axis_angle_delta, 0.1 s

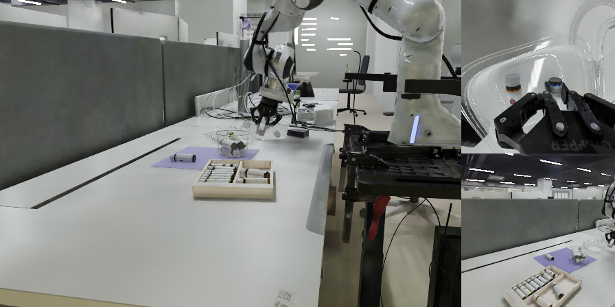R 506 -447 25, 26 6 -96, 94 22 27, 23. Camera 228 1377 306, 21 -96 -20, -98 -21 0

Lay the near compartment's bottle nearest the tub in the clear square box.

position: -0.1 0.2 0.3; rotation: 0.67 0.05 -0.74 0.4; gripper: 3.7
